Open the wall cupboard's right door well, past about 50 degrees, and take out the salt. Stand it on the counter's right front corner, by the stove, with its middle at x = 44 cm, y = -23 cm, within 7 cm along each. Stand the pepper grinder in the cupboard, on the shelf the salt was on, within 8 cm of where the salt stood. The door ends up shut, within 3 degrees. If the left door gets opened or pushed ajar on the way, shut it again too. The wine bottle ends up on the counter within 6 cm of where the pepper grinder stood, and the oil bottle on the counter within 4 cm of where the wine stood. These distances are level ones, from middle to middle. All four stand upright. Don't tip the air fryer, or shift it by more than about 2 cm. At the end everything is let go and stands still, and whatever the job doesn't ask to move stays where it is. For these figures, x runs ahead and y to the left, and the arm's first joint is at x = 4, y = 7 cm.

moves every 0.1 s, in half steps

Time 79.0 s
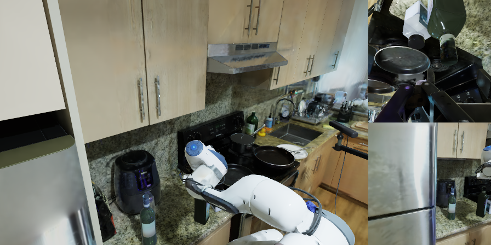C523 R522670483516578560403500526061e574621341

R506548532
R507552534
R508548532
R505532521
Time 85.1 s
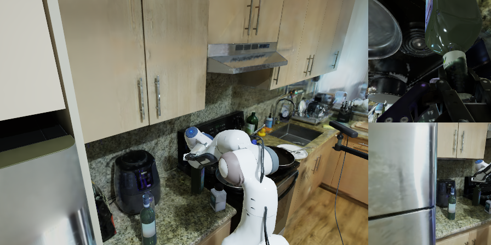C523 R522689560516578560403501525031e557610416

R496504501
R496504501
R496504501
R496504501
R496504501
R496504501
R496504501500500500529
R496504501500500500529
R496504501497500501529
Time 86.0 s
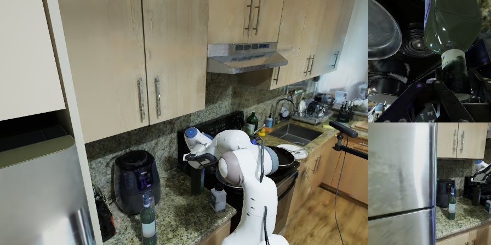C523 R522689560516578560403501525039e556610416

R497500501499500502521
R498496499500500500512
hold
hold
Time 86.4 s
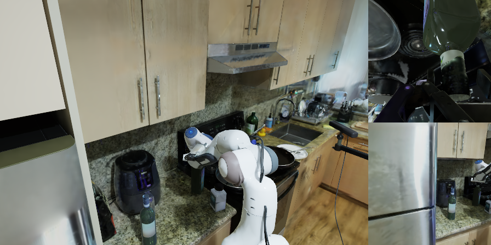C523 R521690560516578560403501525060e556610417

hold
hold
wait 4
R496476486
R493454472
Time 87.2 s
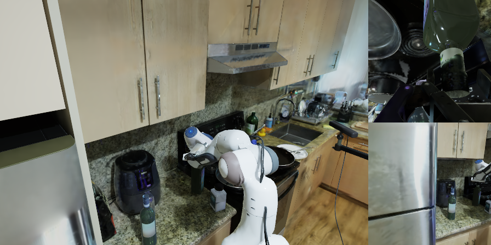C523 R521687559516578560403500525061e556609414

R487428451
R486422442
R487436451
R492448461
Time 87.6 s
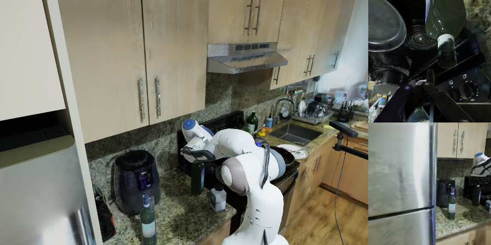C523 R518672549517578560403501526061e556606402

R495480483
R498496495
R499506502
hold
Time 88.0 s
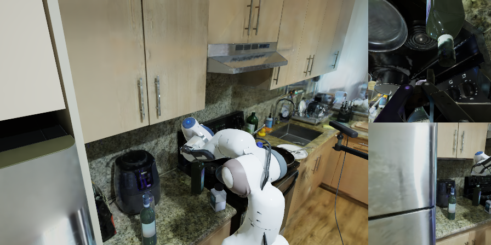C523 R518670547516578560403501526061e556606400

hold
hold
hold
hold
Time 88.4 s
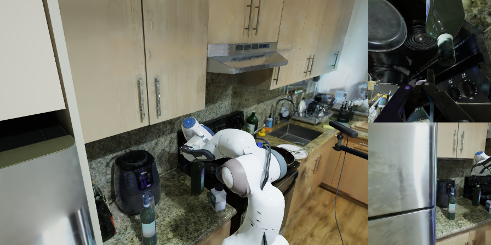C523 R518670547516578560403501525061e556606401

hold
hold
hold
hold
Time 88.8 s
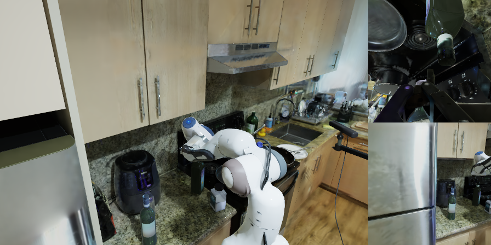C523 R518670547516578560403501525061e556606401

hold
hold
hold
hold
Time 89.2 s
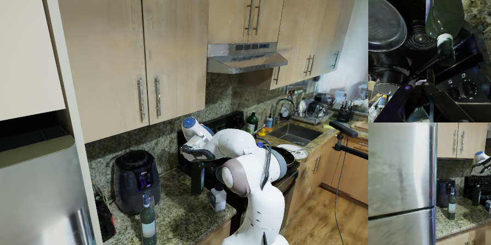C523 R518670547516578560403501525061e556606401

done
